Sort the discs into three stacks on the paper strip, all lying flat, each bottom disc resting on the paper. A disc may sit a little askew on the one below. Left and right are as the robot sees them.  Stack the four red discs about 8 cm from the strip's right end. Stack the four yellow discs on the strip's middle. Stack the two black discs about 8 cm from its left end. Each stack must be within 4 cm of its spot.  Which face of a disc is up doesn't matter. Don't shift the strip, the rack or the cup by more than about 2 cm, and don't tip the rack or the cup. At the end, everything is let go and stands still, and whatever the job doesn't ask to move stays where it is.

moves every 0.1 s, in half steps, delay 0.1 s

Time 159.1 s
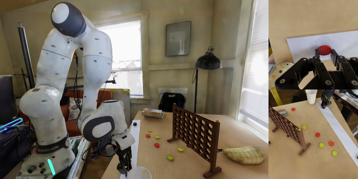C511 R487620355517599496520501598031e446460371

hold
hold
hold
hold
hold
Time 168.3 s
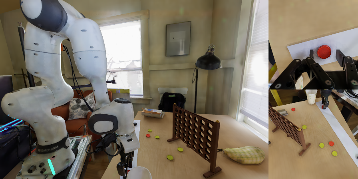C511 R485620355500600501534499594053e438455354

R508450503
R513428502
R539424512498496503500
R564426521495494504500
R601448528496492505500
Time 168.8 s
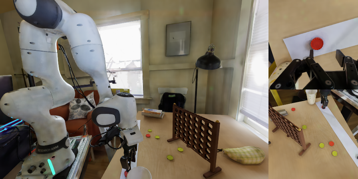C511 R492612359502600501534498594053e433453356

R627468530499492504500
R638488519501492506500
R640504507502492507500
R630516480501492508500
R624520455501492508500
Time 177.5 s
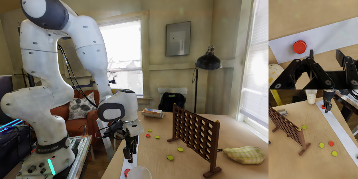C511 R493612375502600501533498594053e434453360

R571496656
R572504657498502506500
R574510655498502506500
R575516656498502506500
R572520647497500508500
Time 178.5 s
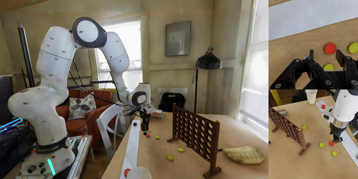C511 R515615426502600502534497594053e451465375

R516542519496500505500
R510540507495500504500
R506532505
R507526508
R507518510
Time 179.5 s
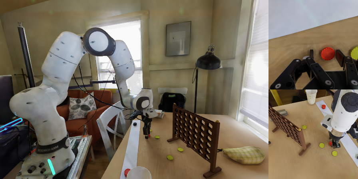C511 R516623427500600500534500594053e458471378

R504502511
R504502511
R504502505
hold
hold
hold
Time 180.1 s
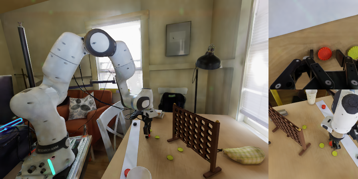C511 R517623429500600500534500594053e458472379

hold
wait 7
R498498499499500502460
R497498500499500502460
R499496502502500501460
R497498500502500501461
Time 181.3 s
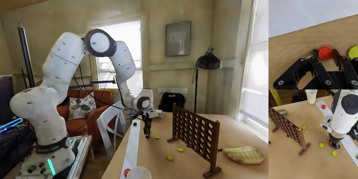C511 R517623428500600500534500594031e458472379

R496498499502500501469
R496498499502500501469
R496488499502500501469
R496476499
R493454492
R492432484
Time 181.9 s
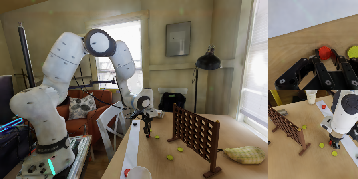C511 R517622429499600500535500594031e457471378

R478428453
R462432424
R442452384
R428468356
R420480343
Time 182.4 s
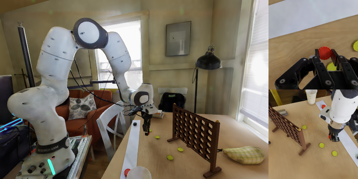C511 R513613415497600499535502594031e450463372

R419484342504498495490
R418484343502496494490
R421482346503496492490
R422480347503496492490
R425480346502498491490
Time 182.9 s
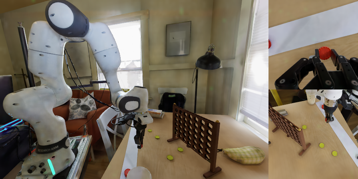C511 R500614388495600499535502594031e440456364

R431482356502498491490
R438484363500496490490
R451488388500496490490
R462492407500496490490
R477500440500496490490
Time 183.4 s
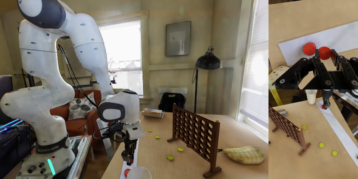C511 R487614362495600500535502594031e431452358

R489506462500496490490
R499512482500496490490
R504516491500496490490
R508518499502496491490
R509520504500498493490
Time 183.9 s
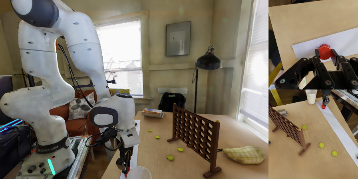C511 R484616355496600500534501594031e431452355

R510516507500498493490
R512512507500500493490
R515506506500500493490
R516502505500500493490
R519502504500500493490
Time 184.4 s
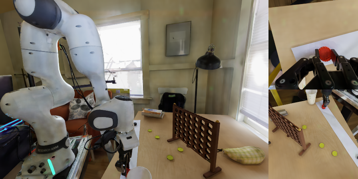C511 R483618355496600500534501594031e434454354

R519500504500500493490
R515502504500500493490
R510502503
R504502501
hold
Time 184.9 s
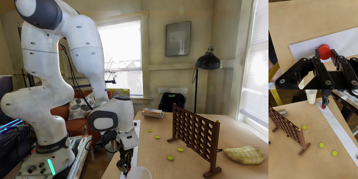C511 R485618355500600500534500594031e435454354

hold
hold
hold
R500498500500500500522
R500498500500500500522
R500498500500500500522
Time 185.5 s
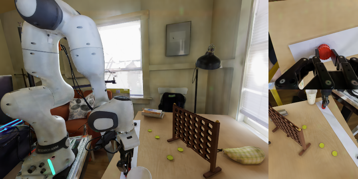C511 R485618355500600500534500594039e435454354

R500498500500500500514
R500492500500500500505
R500486500
R506474505500498500500
R511462508500496497500
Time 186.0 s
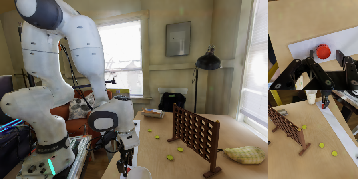C511 R486618356500600501534499594053e434454355

R537458528499488492500
R558458543497478488500
R594468565497468480500
R625480584496460475500
R650490593497458470500
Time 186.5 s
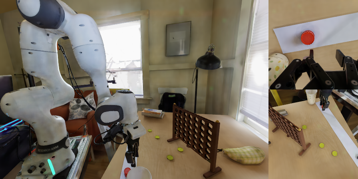C511 R497612364509600501523497597053e434453357

R662504594500458470500
R675516586500456470500
R682524577498456469500
R686530565498456469500
R688536559497456470500
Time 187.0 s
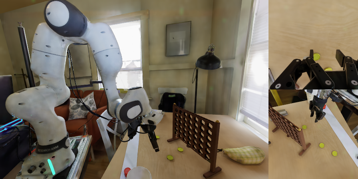C511 R527609382530595506495495600053e446460363

R671540546498460473500
R655544534498464476500
R620546523496472482500
R592548517498478486500
R564544511499486492500
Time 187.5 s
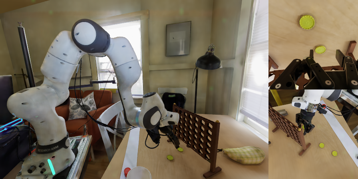C511 R555614390543590513474498597053e462474366

R545542506499490494500
R532536504498492496500
R525530504498494496500
R520524503497494498500
R518520503498494499500
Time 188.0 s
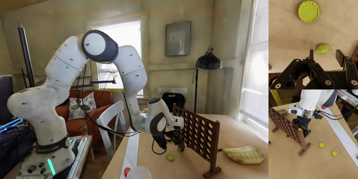C511 R560620392544589514472499596053e467481367

R514516501
R512512501
R508510499
R506508499
R506506499
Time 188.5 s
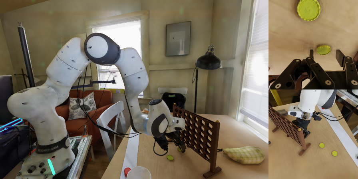C511 R562621392544589514471499596053e469483367

R504506498
R504506498
R502504497
hold
hold
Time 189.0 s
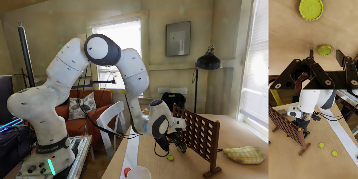C511 R562622392544589515469499595053e469484366

hold
hold
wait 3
R500500500500502500460
R500500500500502500460
R500500500500502500460
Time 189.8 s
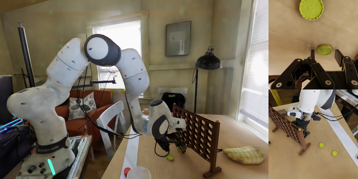C511 R562622392544589515469499595039e469484366

R500500500500502500461
R498500499500502500469
R498500499500502500469
R494490498500500500469
R487480498
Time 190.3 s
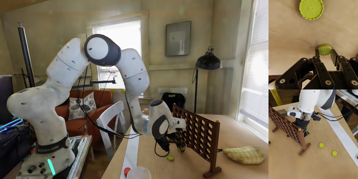C511 R563622392544589515469499595031e469483366

R471460496
R454440495
R418434506498500503490
R386434515497498508490
R353448532496498512490
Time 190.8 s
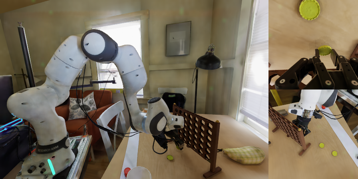C511 R559618392544589514469500595031e466479367

R331462546496500515490
R317472550495500516490
R311476556496500515490
R311476556496500515490
R315476554499500514490
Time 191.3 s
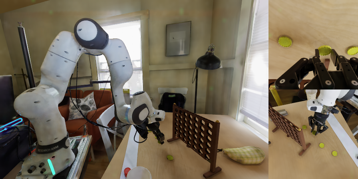C511 R532615402535593511465502594031e453468378

R322476551499502514490
R330476547499502514490
R352482537499502512490
R372488531500502510490
R404496518500502507490
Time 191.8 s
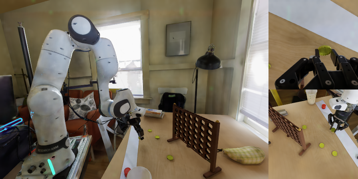C511 R503615413527596509463501593031e439460388

R433504510501502506490
R460510503
R480514497
R490516497
R494520498
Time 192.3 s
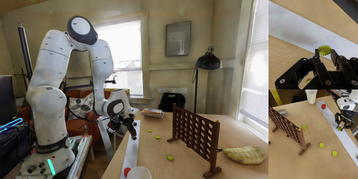C511 R492617415523597508463501593031e436460392

R496518499
R496516502
R499512504
R501508506
R501504508
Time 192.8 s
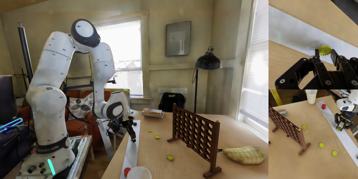C511 R491620413523597508463502593031e437462395

R503502510
R503500510
R503500510
R501500508
R499500504
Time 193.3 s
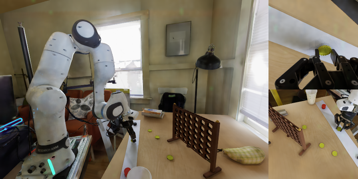C511 R492620414524597508464501593031e438462395

hold
hold
hold
hold
hold
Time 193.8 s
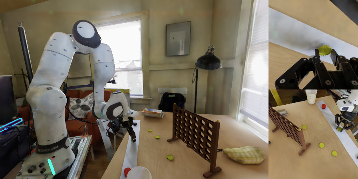C511 R492620415524597509464500593031e438462395

hold
hold
hold
R500500500500500500522
R500498500500500500522
R500498500500500500522
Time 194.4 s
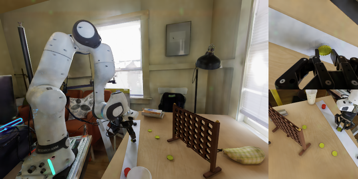C511 R492620414524597509465500593035e438462395

R500498500500500500514
R500490500500500500505
R500482500
R505466506499500502500
R510450510
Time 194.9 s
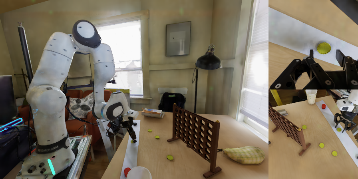C511 R492620415524597509465500593053e438462394

R532446531496500509500
R552448551494500515500
R588460576490500523500
R619474592486500525500
R626494599485498526500
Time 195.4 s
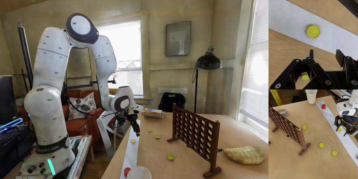C511 R500613424517598508465499594053e439459385

R618514609488496529500
R592540601490496527500
R575556586492496527500
R548564559494498521500
R531564538495498516500
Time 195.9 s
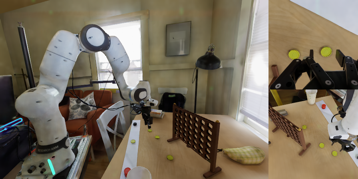C511 R520612441505600502466500594053e450467386

R513558520496498512500
R500550510496496509500
R494538505497496508500
R493530502495496506500
R494522501496496505500
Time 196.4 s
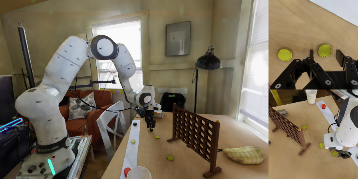C511 R523621444501600501466499594053e458475389

R494518501496496505500
R494514501496496505500
R494512501498496503500
R493510500498496503500
R493510500498496503500
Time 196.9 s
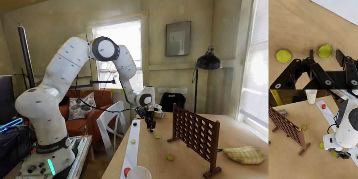C511 R523622444501600501466499594053e459477389

R493510500496496502500
R493508500496496502500
R496506499
hold
hold
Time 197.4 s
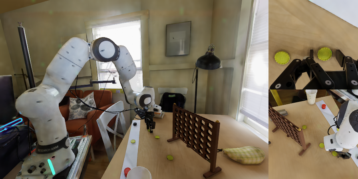C511 R523624444500600501465500594053e459477390

hold
hold
hold
hold
hold
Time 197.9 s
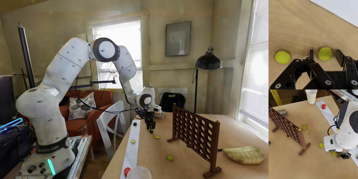C511 R523624444500600500464500593053e459477391

R498498499502500501460
R500498500502500501460
R500498500500500500460
R498498499500500500461
R497500498499500502469
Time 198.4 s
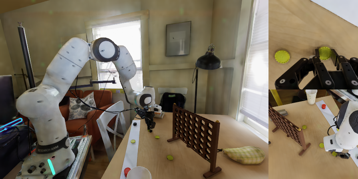C511 R523623445500600500464500593031e459477390

R497498498500500500469
R497488498500500500469
R497478498
R490456493
R487434488
R459428464
R430430440
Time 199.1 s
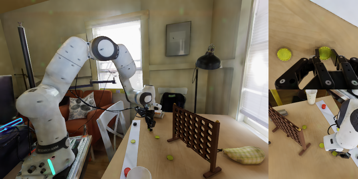C511 R523620444500600499465500593031e457475389

R392450404
R364464381
R356476375
R358482376
R378488396504500495490
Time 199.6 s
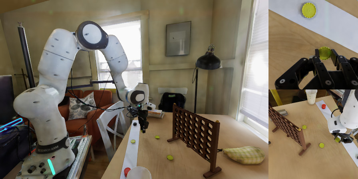C511 R504615425497600498465501593031e447463382

R400492417505500494490
R432500447505500494490
R458508466505498494490
R480514483505498494490
R494518491504498491490
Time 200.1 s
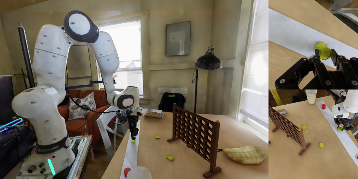C511 R490617415496600498465500594031e441458378

R500518497503498492490
R500520503503498492490
R500518507505500494490
R501514508505500494490
R503508510505502494490
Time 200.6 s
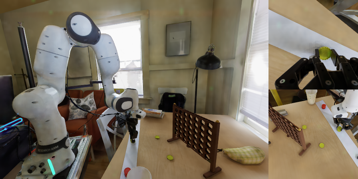C511 R489621413496600498464500593031e443459379

R504502508502502494490
R506500509502502494490
R506498509503502492490
R506498509503502492490
R502500507
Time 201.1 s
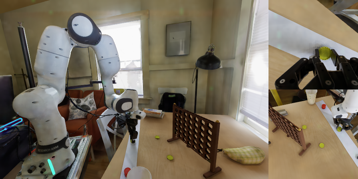C511 R490621414498600499464500593031e443460379

R498500503
R496500502
R496500499
hold
hold
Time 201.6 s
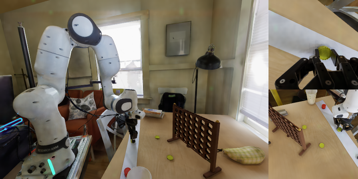C511 R490621414500600500465500594031e444460379

hold
hold
hold
R500498500500498500522
R500498500500498500522
R500498500500498500522
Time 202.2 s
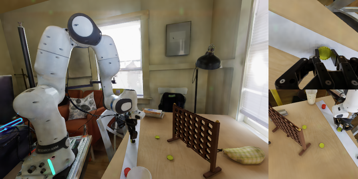C511 R490621414500600500465500594035e444460379

R500498500500500500514
R501488498500500500505
R501480498
R509462502
R514446501499504502500
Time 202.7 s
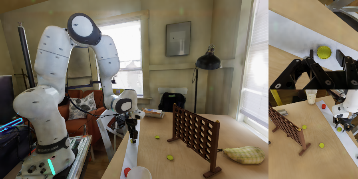C511 R490621414500600500465500594053e443460379

R545444504498514503500
R574446508498524503500
R618464519499536504500
R648484529501546506500
R658506536500550507500
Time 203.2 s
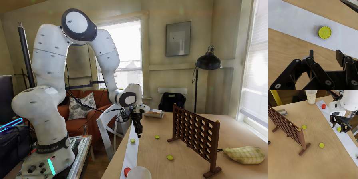C511 R505611416503600500479500598053e442459377

R658526539500550510500
R635544536500544510500
R612554537502536511500
R576560532500526510500
R548558526500518510500
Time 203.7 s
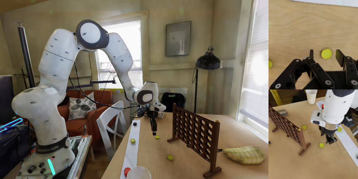C511 R529613420503600500503500600053e453467380

R526554519500512510500
R512548514501508508500
R506540509500506507500
R504534508500506507500
R504528511501506506500
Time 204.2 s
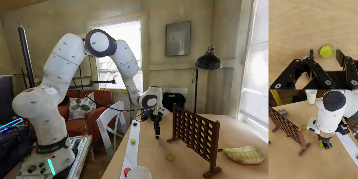C511 R532620421501600500506500600053e458473381

R504524511501506506500
R506518509502504504500
R504516508
R504514508
R504512508
